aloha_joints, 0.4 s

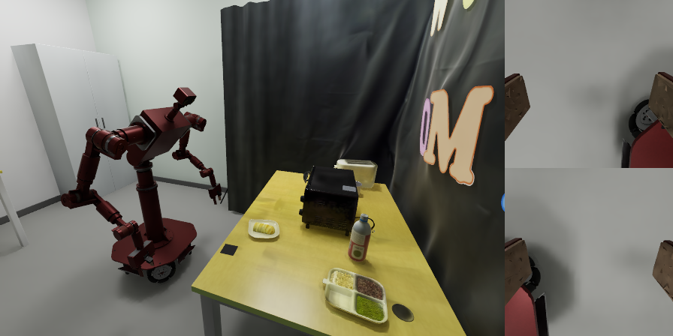R joints 117 -75 -87 -76 18 53 -9, 319 -412 -320, 11 -1 -99, 2 -100 1, 74. L joints 63 90 -74 -82 8 54 -19, 360 392 -296, 18 -1 -98, -1 -100 1, 74. Base. Camera 1188 -1141 641, -29 89 -34, 95 31 0
[1.091, 1.562, -1.284, -1.423, 0.146, 0.935, -0.340, 1.00, 2.048, -1.311, -1.520, -1.333, 0.315, 0.919, -0.154, 1.00, 0.000, 0.000, 0.000]

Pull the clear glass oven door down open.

[1.080, 1.562, -1.269, -1.651, 0.190, 1.040, -0.341, 1.00, 2.048, -1.311, -1.520, -1.334, 0.315, 0.919, -0.154, 1.00, 0.000, 0.000, 0.000]
